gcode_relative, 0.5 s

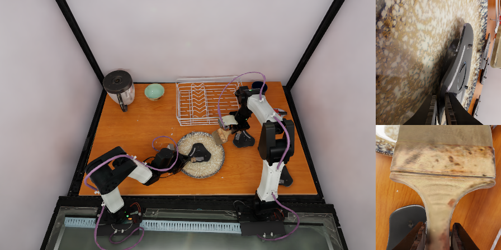R 368 -223 92, -8 24 -97, 96 28 -1, 18. L 248 0 27, 46 -73 -51, 27 -43 86, 6. Camera -155 -12 967, 54 1 -84, -1 -100 -2

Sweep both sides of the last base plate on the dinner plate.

T1 G91 G1 X0.3 Y-1.6 Z-1.0 A0.2 B0.2 C0.1 S0.0
T2 G91 G1 X0.0 Y0.0 Z0.0 A0.0 B0.0 C0.0 S3.8
